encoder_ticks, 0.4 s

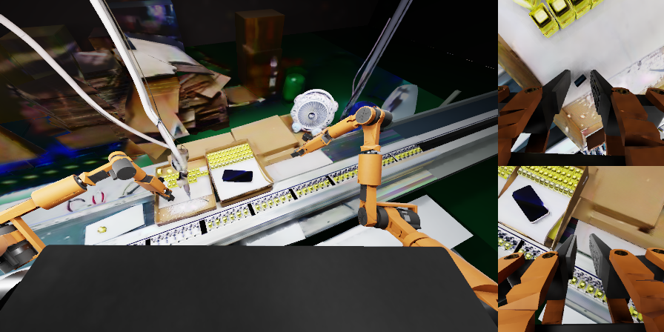R joints 142 -82 -90 -77 31 108 -40, 584 -219 339, 32 38 -87, 76 -65 0, 18. L joints -111 -49 141 -104 -45 78 -33, 447 393 158, 6 -15 -99, -24 -96 13, 28. Torso joints 22. Base. Camera 55 -2 921, 61 0 -79, 0 -100 1
3666,1117,1023,1173,2403,3278,1597,18,784,1487,3647,864,1534,2931,1677,28,22,0,0,2048

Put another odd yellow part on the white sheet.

3666,1117,1023,1173,2403,3278,1597,19,777,1497,3645,840,1521,2950,1671,30,22,0,0,2048
